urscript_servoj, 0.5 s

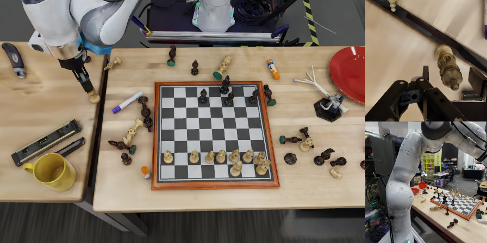R joints -13 22 -36 -107 16 124 4, 433 -446 98, -2 1 -100, 87 50 -1, 54. Camera 947 -159 844, -45 1 -89, 2 100 1
servoj([-0.2234, 0.3771, -0.6324, -1.8666, 0.2797, 2.1577, 0.0709])
rq_move(92)

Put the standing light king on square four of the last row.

servoj([-0.2279, 0.3697, -0.6193, -1.8981, 0.2890, 2.2093, 0.0635])
rq_move(91)
